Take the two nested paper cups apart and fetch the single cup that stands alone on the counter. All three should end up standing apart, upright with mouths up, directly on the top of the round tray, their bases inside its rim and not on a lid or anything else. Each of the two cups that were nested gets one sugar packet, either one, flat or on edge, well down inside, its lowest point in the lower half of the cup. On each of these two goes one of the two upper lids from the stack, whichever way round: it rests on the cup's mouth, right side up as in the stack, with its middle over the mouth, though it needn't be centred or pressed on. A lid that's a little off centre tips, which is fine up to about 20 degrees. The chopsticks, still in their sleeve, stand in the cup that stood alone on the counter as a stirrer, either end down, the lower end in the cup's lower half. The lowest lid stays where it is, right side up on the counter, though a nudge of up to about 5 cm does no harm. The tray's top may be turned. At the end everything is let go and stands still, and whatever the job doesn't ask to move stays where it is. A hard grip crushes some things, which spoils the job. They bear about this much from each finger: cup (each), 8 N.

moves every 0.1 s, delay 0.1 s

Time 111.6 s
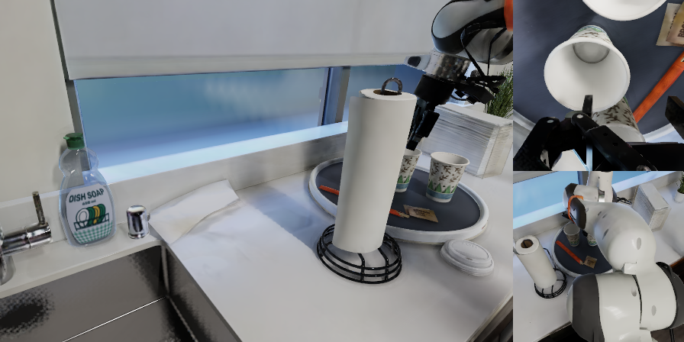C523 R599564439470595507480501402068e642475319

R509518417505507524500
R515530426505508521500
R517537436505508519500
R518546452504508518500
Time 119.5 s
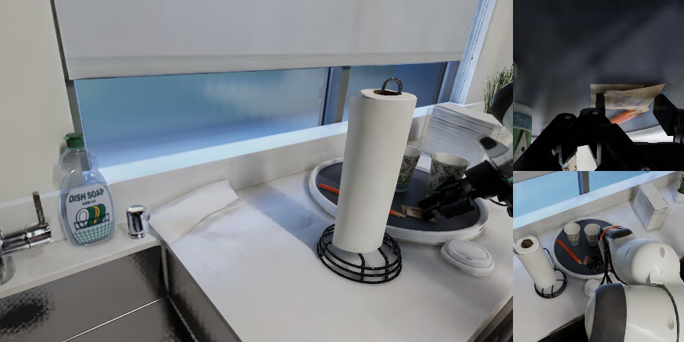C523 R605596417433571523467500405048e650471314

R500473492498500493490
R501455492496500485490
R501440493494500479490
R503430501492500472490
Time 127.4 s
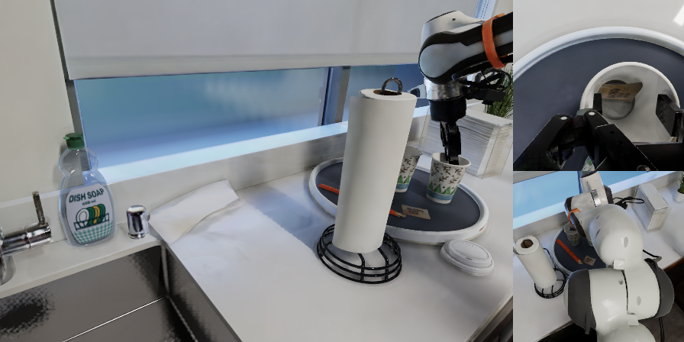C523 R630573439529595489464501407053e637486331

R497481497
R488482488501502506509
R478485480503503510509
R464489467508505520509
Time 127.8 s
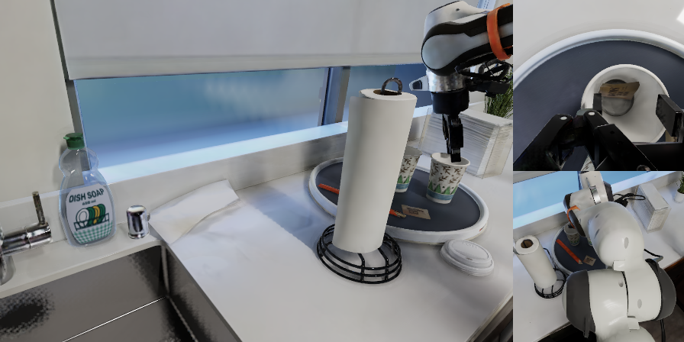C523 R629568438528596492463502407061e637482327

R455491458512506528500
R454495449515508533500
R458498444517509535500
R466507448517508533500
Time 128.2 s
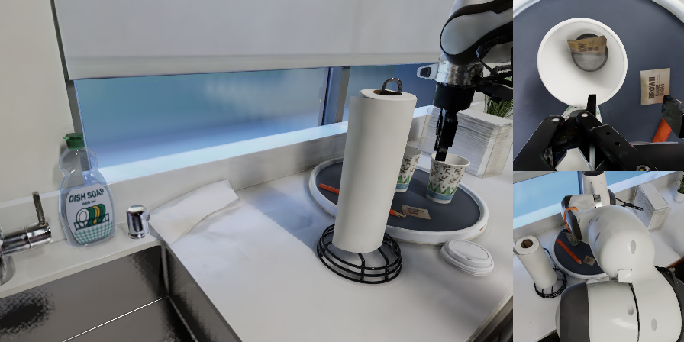C523 R612566430496600506455504411062e639471313

R473515454516507529500
R481526466515507527500
R485533478515506526500
R491539493515506525500
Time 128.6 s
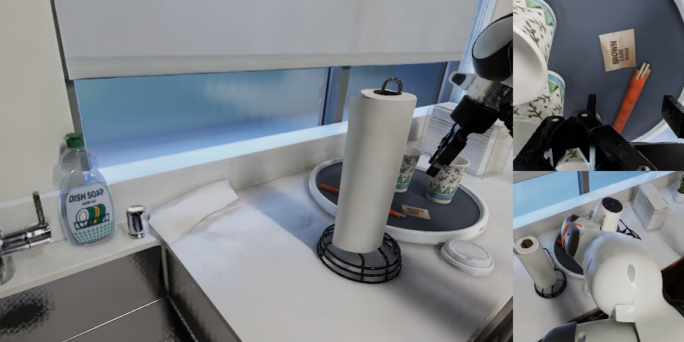C523 R604573418466591524447502415062e639463299

R497530501511504517500
R498530509510504517500
R494520514508503514500
R494523519508502514500
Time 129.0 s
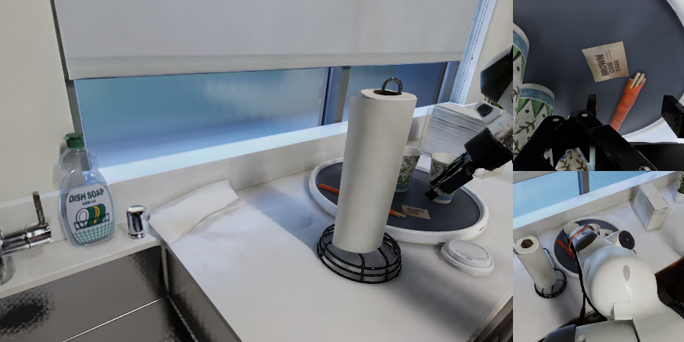C523 R605583415453581535442502419062e640463300

R495527522508502514500
R494523523507501512500
R493518525506501510500
R491508526505501508500
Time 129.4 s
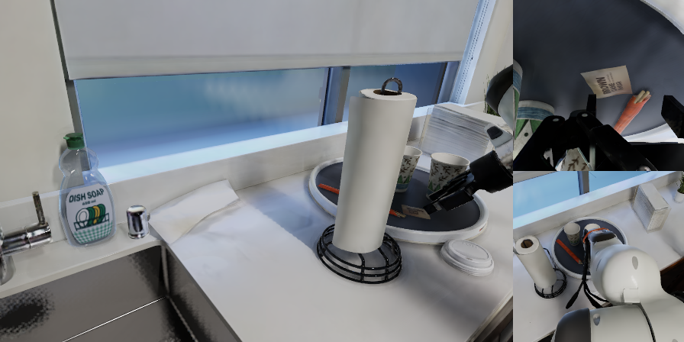C523 R606592415448576539440500420062e643466305

R489500525505500507500
R488495523504500506500
R489493521504500505500
R489493520504500505500
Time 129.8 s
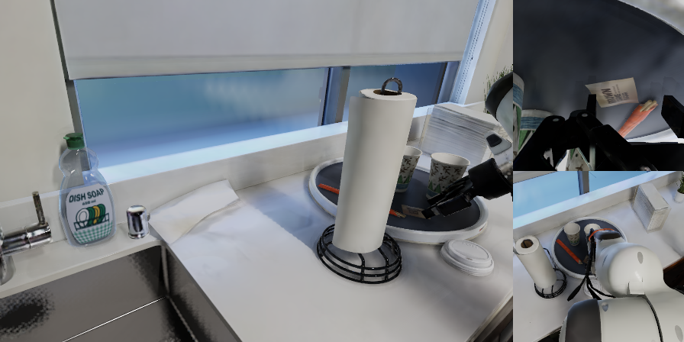C523 R606593416446575540440500420062e644467308

R490494520504500505500
R492496517503500504500
R495499513502500503500
R497501508
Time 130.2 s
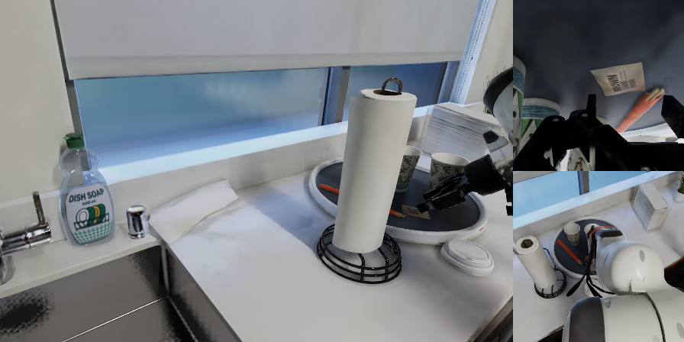C523 R604591420444572542440500420062e645468310

R498501503
hold
R499498498
R499497497
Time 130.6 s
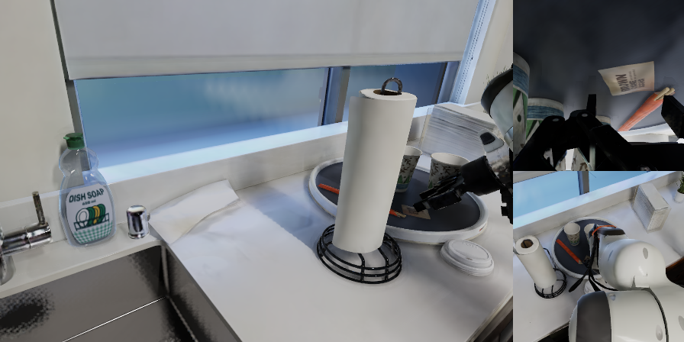C523 R604592422443571542440500420062e646469312

R500497497
R501497497
R501497497
R501497497
R501497497
R501497497
R501497497
R501498497
R501499496
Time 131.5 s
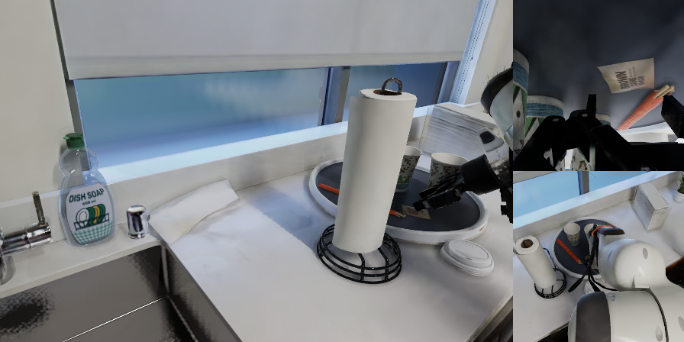C523 R603591422443571543440500420062e646469311

R501501496
R501502496
R501501497
hold
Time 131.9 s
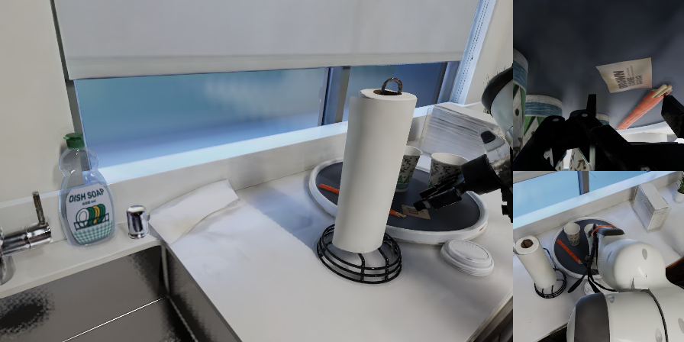C523 R604592421443571542440500420062e645469311

hold
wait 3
R499504501
R499508502
R499512502
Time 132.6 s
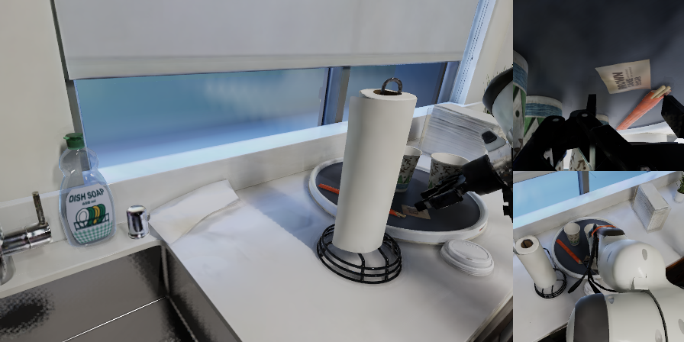C523 R604592421443571542440500420062e645469311

R499517503
R499518504
R498520505
R498518506
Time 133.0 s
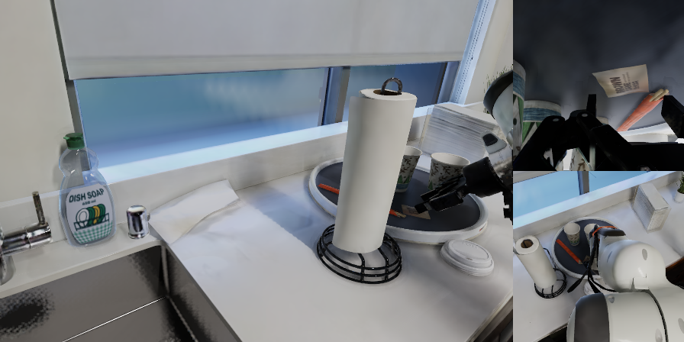C523 R604593420443571542439499421062e646469311

R498516507
R498513507
R499511508
R499511508
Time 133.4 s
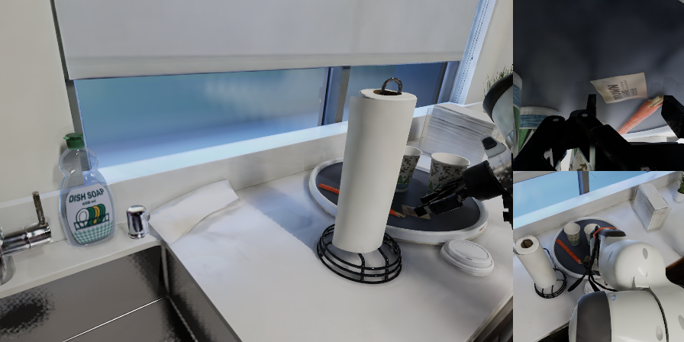C523 R604594420443571542439498420062e646470312

R499511508
R499510509
R498507509
R498504508
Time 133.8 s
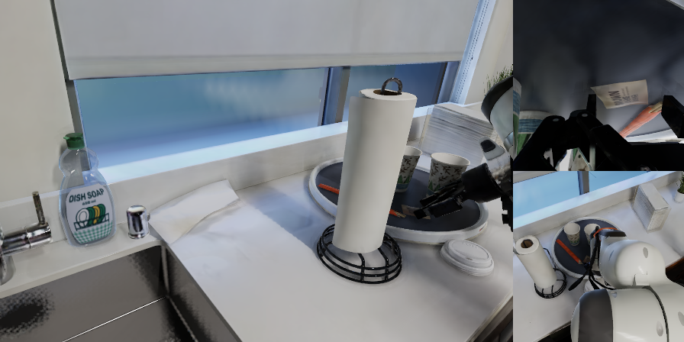C523 R604596421443571542440500420062e646470313

R499503504
R499501502
R500500500
R500500500
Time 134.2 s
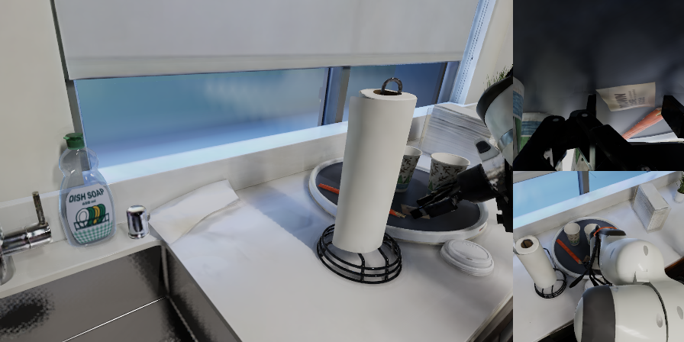C523 R603597422443571542440500420062e647472315

hold
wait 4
R501500498500500500476
R501500498500500500476
R501500498500500500477
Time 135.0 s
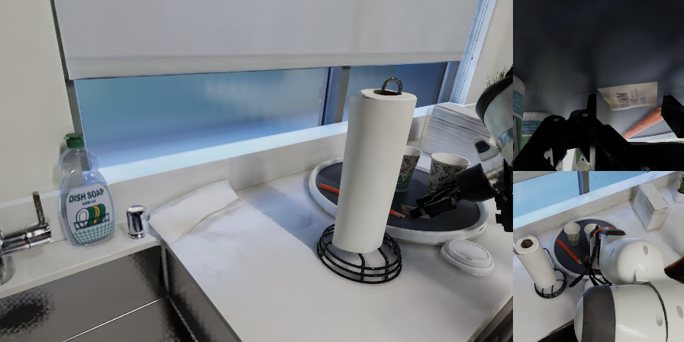C523 R603597423443570543440500420050e647472315

R501502496499500500488
R501502496499500500489
R501502496499499500489
R501502496
R501502496
R501502496
R501502496
R501497496
R500493496
R495482494498496495490
R490472493498493491490
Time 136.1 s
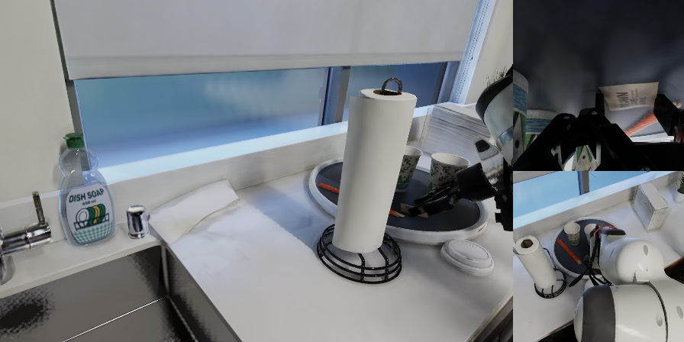C523 R603597423443571542441501419049e646471315

R485457493496489484490
R487455493497490484490
R486446493497489481490
R492455491497491484490
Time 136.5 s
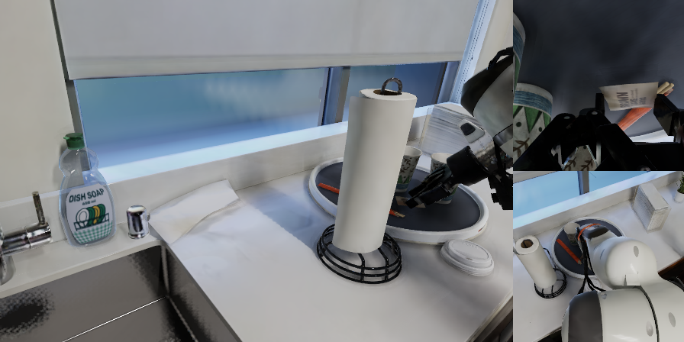C523 R598588424450580533452507413049e642469311

R496454494495488481490
R502464494495490484490
R505457500494486477490
R510455510493482471490
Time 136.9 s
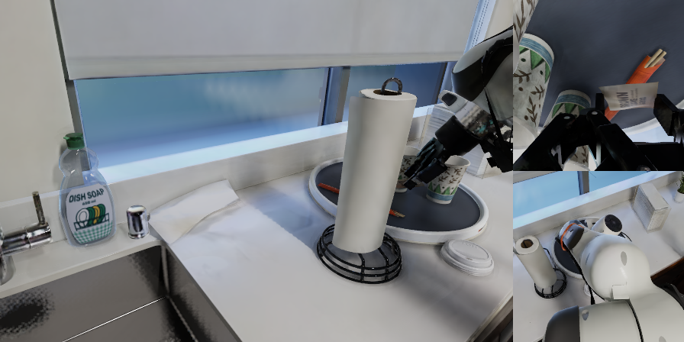C523 R595577424462589526466512407049e638466306

R513450519492478465490
R518451533492478463490
R522459545492478462490
R525473557492480463490
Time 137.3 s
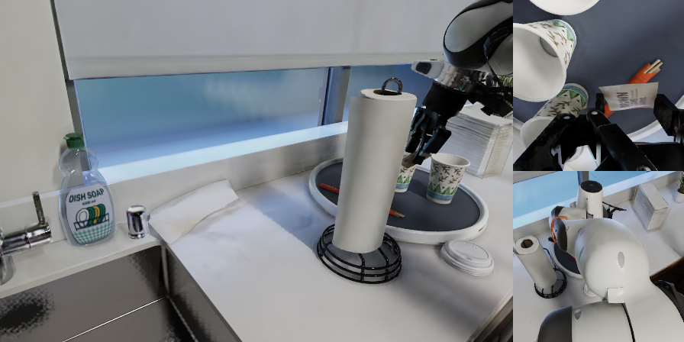C523 R598561429492599513498513401049e635469311

R527484566492481465490
R525493565494485471490
R524497562495488476490
R522499548497493483490
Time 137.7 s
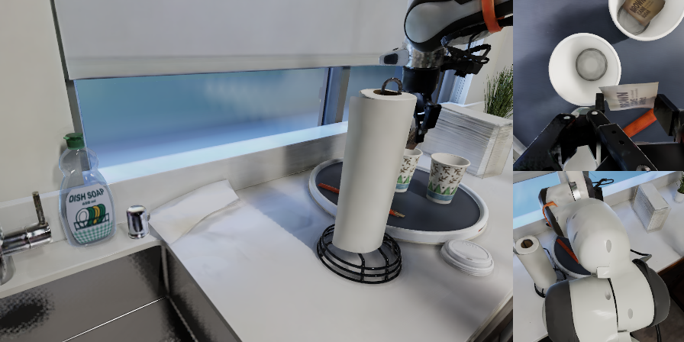C523 R602559445519598507521503402049e630482326

R520497535499496487490
R519492522500500491490
R519488512501501493490
R519484506501502494490
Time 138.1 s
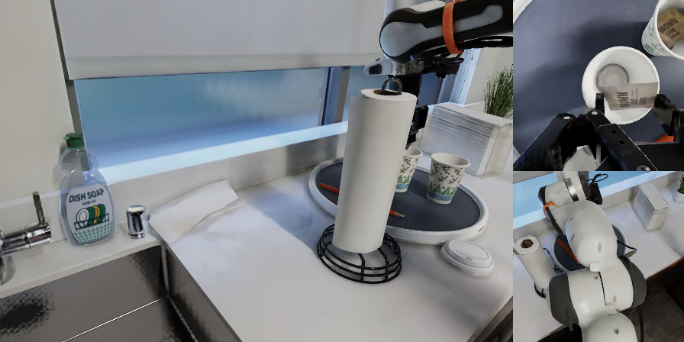C523 R602562453525597507526500404049e625493335

R519484503501503495490
R519485501501503495490
R518487501501503495490
R515490501500502496490
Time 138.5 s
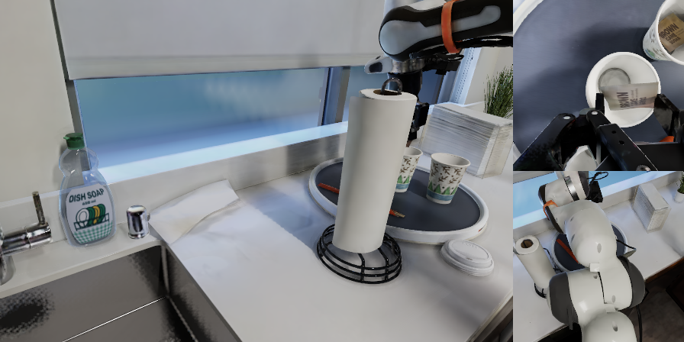C523 R604560454528596507526500403049e625494335

R510494500500502497490
R505497500
R502501501
R500502501
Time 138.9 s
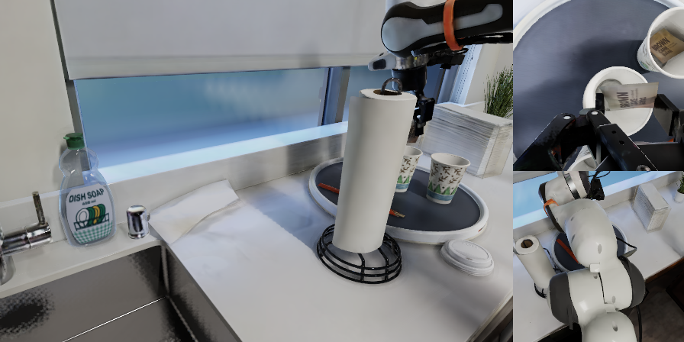C523 R607557454530595507525499403049e625494335

R500502501
R499502501
hold
hold
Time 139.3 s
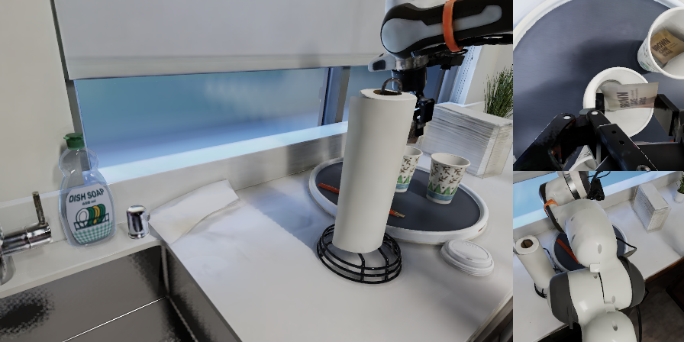C523 R607558454530595507525499403049e625495336

hold
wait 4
R499506499
R499512499
R499523500
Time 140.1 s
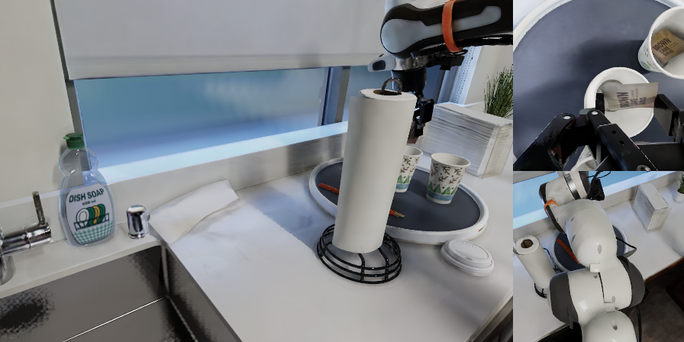C523 R607559454530595507524499403049e625495336

R500531501501500501490
R500536501
R501537499
R503530498
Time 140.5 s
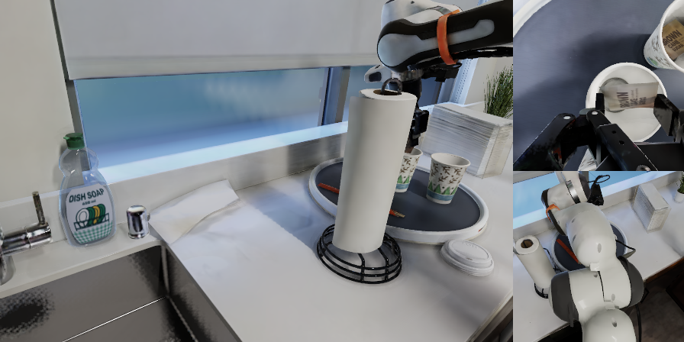C523 R606569455530595506524499403049e625497337

R503522497
R503512497
R503506497
R503502498
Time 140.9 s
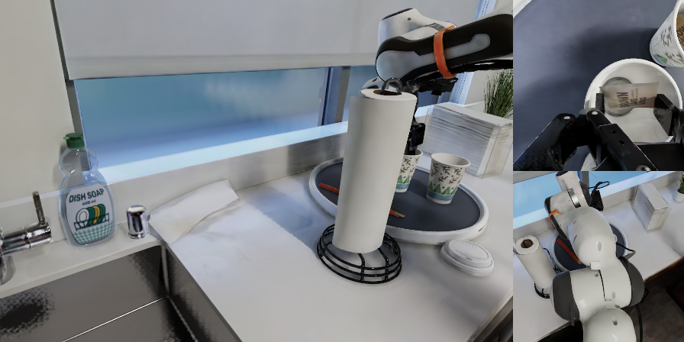C523 R606573455530595506524499403048e625497337

R503502498
R503502498501500500514
R503502498501500500505
R504502496501500500505
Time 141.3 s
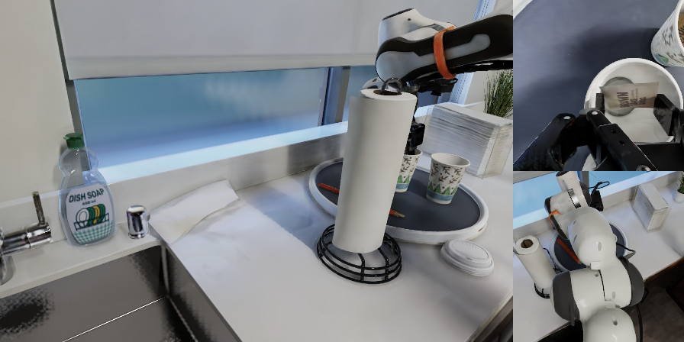C523 R606573455530595507523500403055e626497337

R504501495
R503501494
R502499494
R501497496
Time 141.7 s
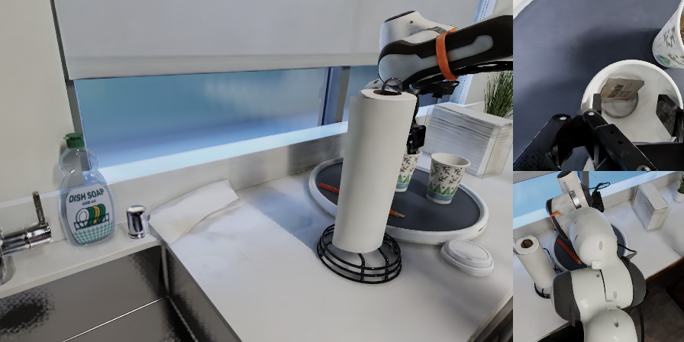C523 R607574454529595507524500403053e626496337

R500497498
R500498500
hold
hold
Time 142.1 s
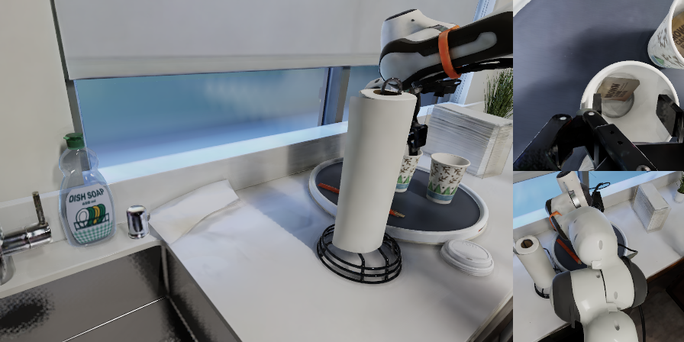C523 R607573454530595507524500403053e626495336

R500501502
R499501502
R499501502
R498501501
R498501501
R499501501
R499501501
R499501501
R499501501
R499501501
R499501501
R499501501
R499501501
R499501501
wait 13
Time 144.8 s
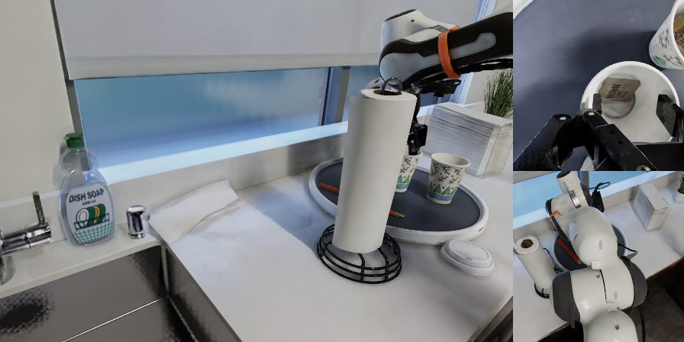C523 R607573454530595508524501403053e626495336

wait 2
R500494500
R500488499
R500484496
R501482491
R502483475499504502531
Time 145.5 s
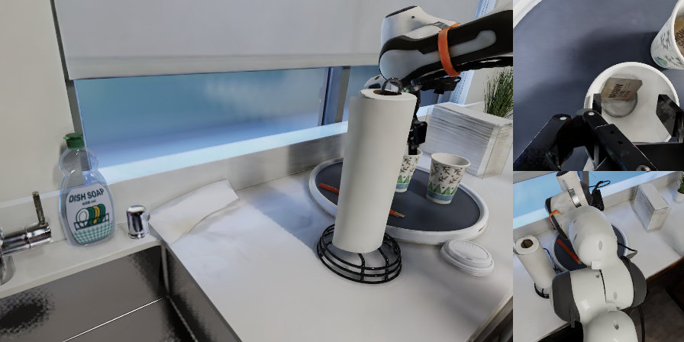C523 R607571455530595509523502403053e626494335

R504484460499507504531
R506486436499514508530
R510489416500519511518
R515499402501525514505
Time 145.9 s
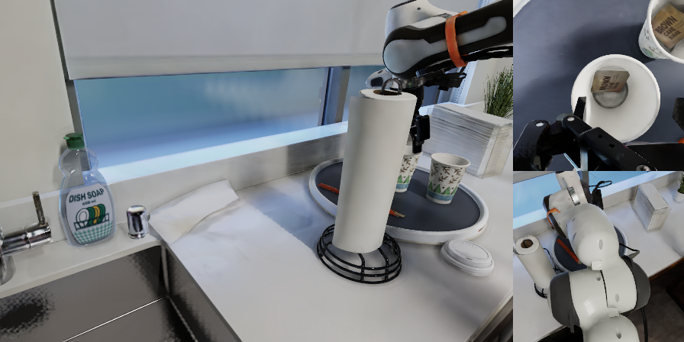C523 R605568447524597506512503401084e628486329

R518509392501529515500
R518524388502532516500
R517535388502533517500
R516543391503533516500
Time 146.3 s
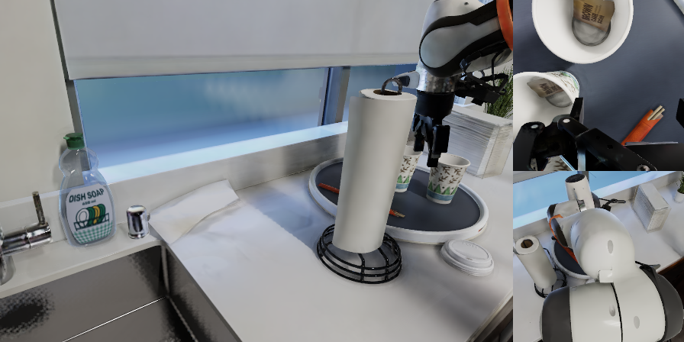C523 R607572424508600503481505402084e634471313

R516545394503533516500
R516542401503529513500
R516537407502525511500
R515528420502519507500
